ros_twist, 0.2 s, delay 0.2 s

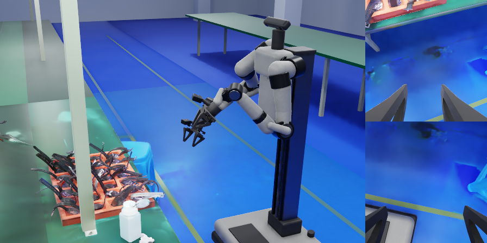R 367 -286 -85, 56 13 -82, 21 -98 -2, 90. L 497 111 172, 70 -23 -68, -31 -95 0, 39. Base. Camera 1168 1743 834, -33 -88 -34, -94 35 0

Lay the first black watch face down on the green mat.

right_twist: {linear: {x: 0.000, y: 0.000, z: 0.000}, angular: {x: 0.00, y: 0.00, z: 0.00}}
right_gripper: {position: 0.089}
left_twist: {linear: {x: 0.000, y: 0.000, z: 0.000}, angular: {x: 0.00, y: 0.00, z: 0.00}}
left_gripper: {position: 0.038}
cmd_vel: {linear: {x: 0.048, y: -0.008}, angular: {z: 0.00}}
